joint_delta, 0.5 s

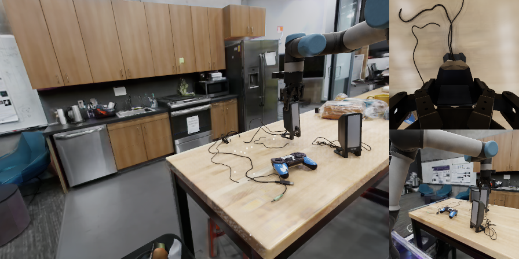R joints -203 -68 76 -98 -90 -30, 648 -127 182, 1 0 -100, 13 -99 0, 58. Camera -13 577 383, 91 -30 -30, -35 -93 -10

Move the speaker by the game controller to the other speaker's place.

R497528466510502522460
